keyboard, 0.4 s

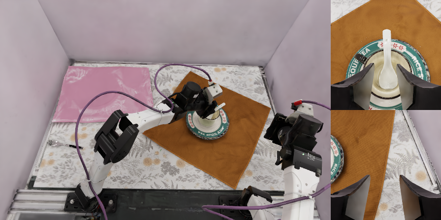R 435 677 327, 31 59 75, 92 0 -38, 49. L 223 751 478, 87 38 32, 35 -2 -93, 38. Camera 878, 2 85 52, 100 -2 0

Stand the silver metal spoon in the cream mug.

L> a67 r28 k5 q4 j6
